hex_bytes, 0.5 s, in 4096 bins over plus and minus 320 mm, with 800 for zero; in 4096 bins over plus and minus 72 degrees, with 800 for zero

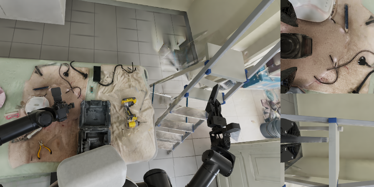R 650 776 317, 10 10 99, 100 0 -10, 10. L -196 1164 321, -12 90 41, 96 0 29, 88. Camera 1239, 25 90 36, 96 -27 0

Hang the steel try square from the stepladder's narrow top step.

6BE8009DF7E9547807FFF8028047FC7FE80180A12D
